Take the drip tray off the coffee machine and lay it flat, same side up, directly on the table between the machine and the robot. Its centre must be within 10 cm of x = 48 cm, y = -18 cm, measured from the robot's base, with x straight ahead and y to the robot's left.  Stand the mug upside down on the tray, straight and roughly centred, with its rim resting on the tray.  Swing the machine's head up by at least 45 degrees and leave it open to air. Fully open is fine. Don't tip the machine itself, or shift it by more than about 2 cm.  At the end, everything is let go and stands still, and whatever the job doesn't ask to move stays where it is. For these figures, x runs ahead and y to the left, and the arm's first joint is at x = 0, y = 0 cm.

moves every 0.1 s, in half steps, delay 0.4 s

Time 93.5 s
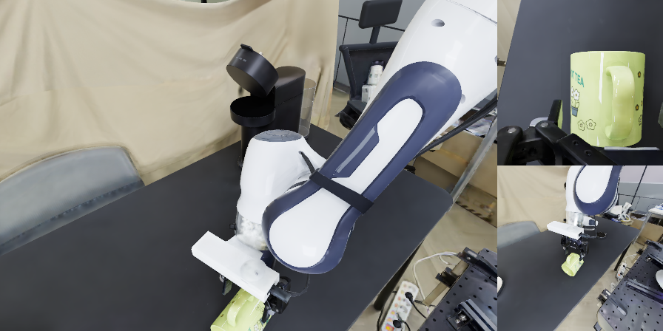C539 R498643317483594471418503558085e587498320

R470500498448508545500
R472492497460506536500
R472488501473506525500
R476486503487504515500
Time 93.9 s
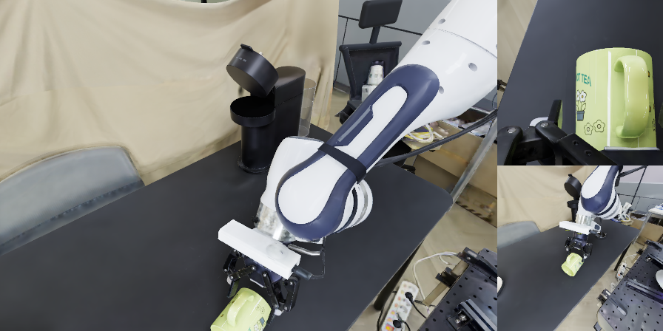C539 R499646316469582451418503557085e599510338

R482486503494502508500
R490486505
R494488506
R496490508
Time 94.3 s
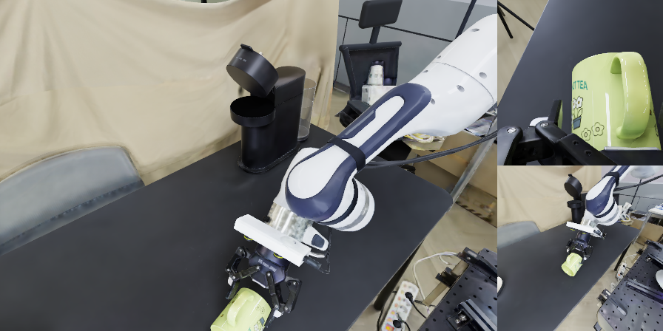C539 R498648315457566439419501559085e610525350

R500494506
R504496506
R506498504
R506498502
